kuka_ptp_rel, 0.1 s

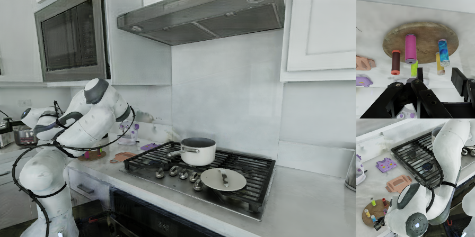R joints -16 51 115 -150 -94 98 113, 481 -115 110, 39 -60 -70, 85 53 1, 42. Camera -811 -56 465, 82 -54 -17, -55 -84 -1

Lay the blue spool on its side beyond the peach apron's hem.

PTP_REL {A1 1.18, A2 -0.48, A3 -0.92, A4 0.74, A5 -0.16, A6 -0.07, A7 0.27}
GRIP(41.6)
